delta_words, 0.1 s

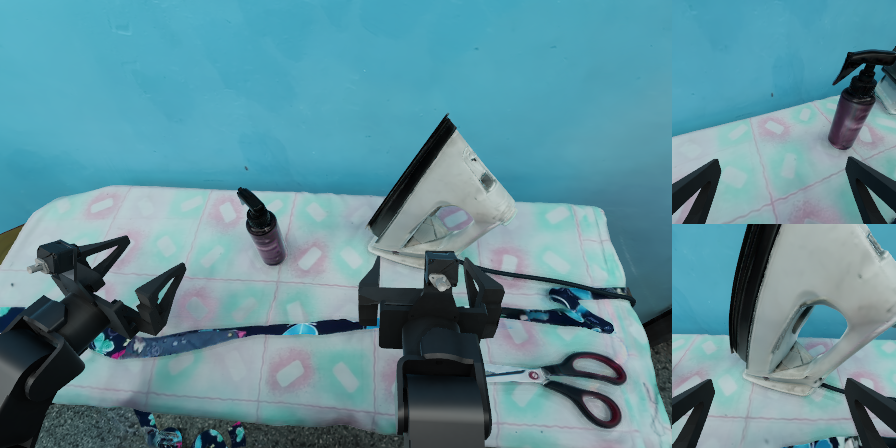R 71 432 204, 5 32 95, 100 0 -6, 99. L -279 452 240, 43 27 86, 89 -1 -45, 96. Camera 560, -6 85 53, 100 7 0

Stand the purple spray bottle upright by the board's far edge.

R right 0 L right 42 down 10 away 6 tipaway 1 cw 9 close 4
